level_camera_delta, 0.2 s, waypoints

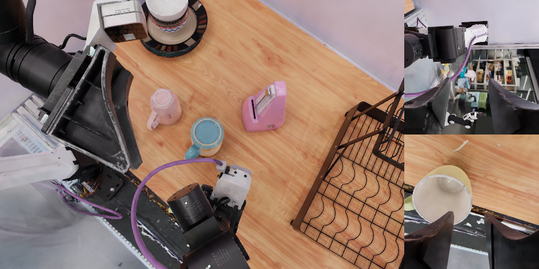R 24 621 -32, 14 93 34, 94 -2 -34, 36. L -82 291 53, 86 14 -49, 4 -98 -21, 47. Camera 763, 0 97 25, 100 0 0

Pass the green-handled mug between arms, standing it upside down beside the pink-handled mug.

R500500500500500500501 L506497498494505499500
